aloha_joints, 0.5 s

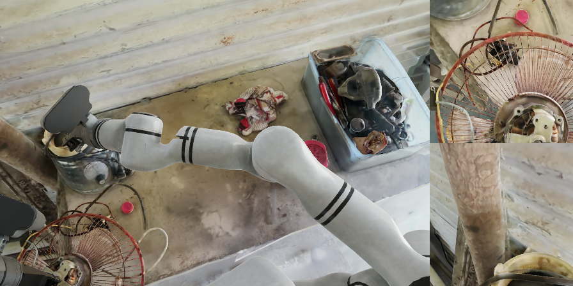R joints 109 103 -145 -30 -98 -39 209, 566 189 198, 62 45 -64, 59 -81 0, 13. L joints -49 -38 103 98 70 105 -176, 268 304 208, 1 -1 -100, -71 -71 0, 8. Camera 106 39 864, 39 -19 -90, -44 -90 0
[-0.848, -0.656, 1.804, 1.716, 1.222, 1.839, -3.079, 0.12, 1.899, 1.804, -2.535, -0.528, -1.711, -0.677, 3.645, 0.21]

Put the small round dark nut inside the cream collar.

[-0.848, -0.656, 1.804, 1.716, 1.222, 1.839, -3.079, 0.00, 1.905, 1.828, -2.523, -0.484, -1.696, -0.666, 3.615, 0.45]
